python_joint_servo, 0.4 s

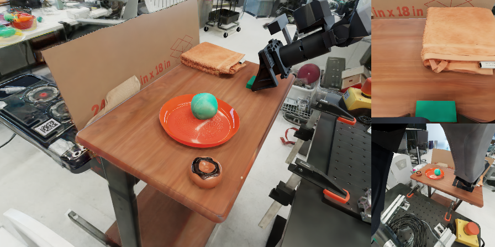R joints -18 129 79 8 -18 -14, 525 -128 13, 77 7 -64, 8 -100 -2, 74. Camera 382 508 351, 39 -66 -64, -82 -56 7
arm.servo_j([-0.315, 2.256, 1.377, 0.144, -0.307, -0.246])
arm.gripper.move(0.074)

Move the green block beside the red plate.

arm.servo_j([-0.312, 2.272, 1.414, 0.138, -0.307, -0.252])
